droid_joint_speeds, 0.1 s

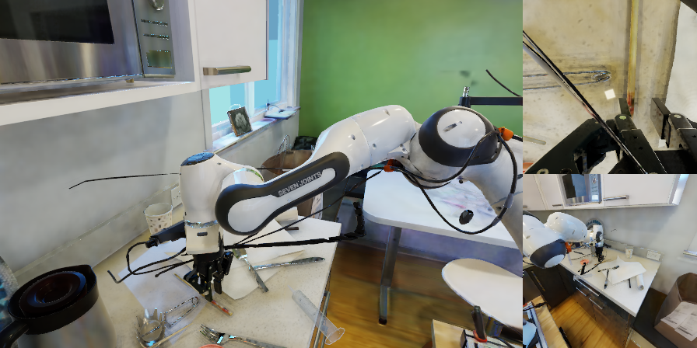R joints -38 48 59 -89 -43 111 -137, 679 68 28, -3 -1 -100, -25 -97 1, 26. Camera 331 530 556, 40 -84 -36, -91 -42 0

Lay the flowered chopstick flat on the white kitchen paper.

[0.02, 0.01, -0.04, -0.02, -0.02, 0.05, 0.01, 0.70]
